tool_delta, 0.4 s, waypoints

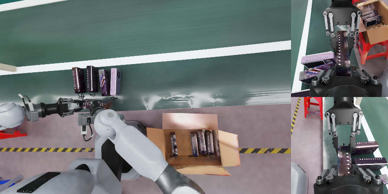R -421 768 -37, -64 74 20, 7 -20 98, 34. L -459 769 -34, 66 74 10, -7 20 -98, 34. Camera 954, -17 99 1, 99 17 0

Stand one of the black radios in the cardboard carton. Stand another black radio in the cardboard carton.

R497500501500499500466 L501500500500500500515
